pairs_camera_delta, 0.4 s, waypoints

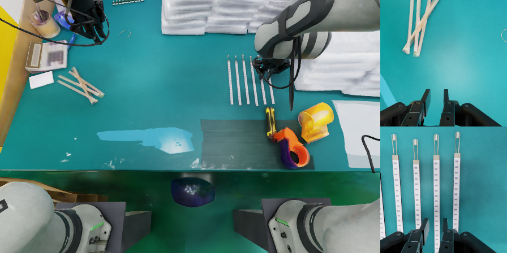R 310 -210 804, 1 36 93, 100 1 -2, 25. L -292 -287 620, 0 37 93, 35 -87 34, 24. Camera 704, 0 -37 -93

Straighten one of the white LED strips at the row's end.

R: position x=+0 y=+6 z=+24 rotation rx=+0.0 ry=-0.2 rz=+0.0 grip=-1 | L: position x=+0 y=+0 z=+0 grip=+1
